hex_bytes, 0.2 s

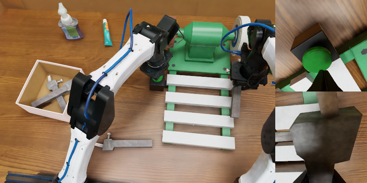R 289 719 341, -5 100 -4, 98 4 -18, 25. L 32 743 418, 12 99 11, 61 -16 78, 0. Camera 846, -5 91 42, 100 6 0

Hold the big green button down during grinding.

8018057FB7F77FF7FFFFF7FE7FC8047FB807805FFF
